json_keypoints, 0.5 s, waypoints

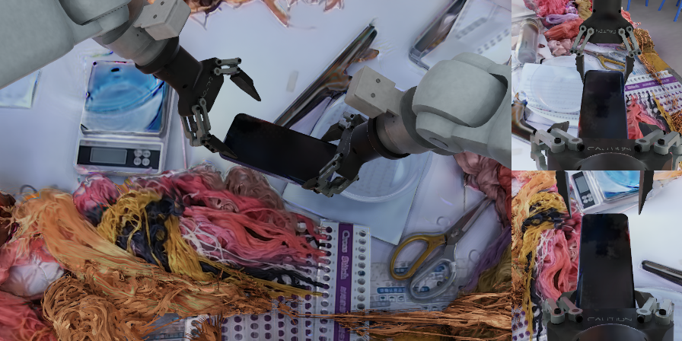R 489 -8 145, 11 46 -88, 97 -24 -1, 82. L 513 95 182, -14 -66 -74, -98 21 0, 100. Camera 116 27 942, 40 6 -91, 14 -99 0
{"right": {"points": [475.8, -62.9, 251.4, 439.1, 4.1, 145.6, 538.4, -20.4, 145.1]}, "left": {"points": [529.9, 173.9, 270.9, 454.9, 107.3, 181.9, 572.1, 82.7, 182.1]}}

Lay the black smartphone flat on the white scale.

{"right": {"points": [479.8, -52.7, 249.4, 461.6, 8.8, 143.5, 521.0, -4.2, 143.2]}, "left": {"points": [529.4, 173.8, 270.1, 453.7, 107.5, 180.9, 572.1, 82.6, 181.1]}}
